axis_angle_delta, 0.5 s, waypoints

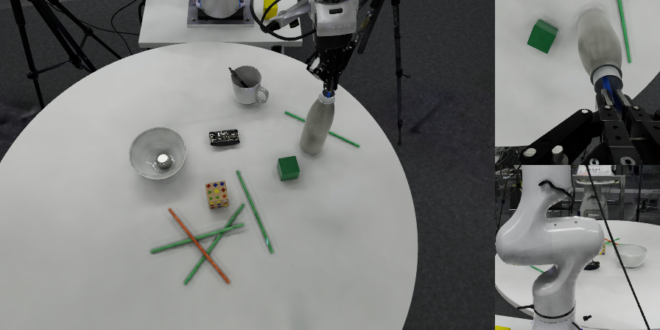R 602 283 269, 21 17 -96, -64 77 0, 9. Camera 1081 95 828, -45 0 -89, 1 100 -1

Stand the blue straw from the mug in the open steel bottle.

position: 0.0 0.0 -0.5; rotation: 0.91 -0.40 0.08 0.2; gripper: 1.1
